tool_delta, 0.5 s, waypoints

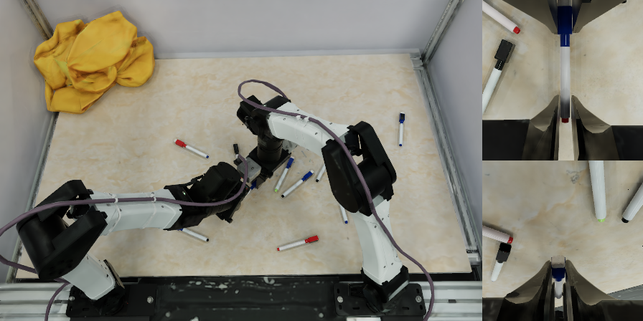R 15 929 453, -3 100 -5, 73 -2 -68, 12. L -41 931 393, 47 73 49, 73 -1 -69, 8. Camera 975, -3 87 48, 100 3 0

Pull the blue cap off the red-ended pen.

R534498493501510507488 L483498492504486499492
